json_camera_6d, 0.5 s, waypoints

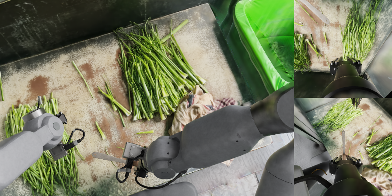R -36 220 1061, -27 25 93, 23 -92 32, 20. L -316 77 1096, -18 -3 98, -88 45 -15, 19. Camera 1163, 0 -32 -95
{"right": {"position": [-0.036, 0.220, 1.061], "rotation": [-0.936, -0.296, -0.192, 0.226, -0.921, 0.318], "gripper": 0.020}, "left": {"position": [-0.316, 0.077, 1.096], "rotation": [0.435, 0.894, 0.106, -0.882, 0.447, -0.151], "gripper": 0.019}}

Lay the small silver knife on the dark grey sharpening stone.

{"right": {"position": [0.139, 0.128, 1.069], "rotation": [-0.775, -0.627, -0.080, 0.591, -0.763, 0.262], "gripper": 0.003}, "left": {"position": [-0.316, 0.077, 1.096], "rotation": [0.435, 0.894, 0.106, -0.882, 0.447, -0.151], "gripper": 0.018}}
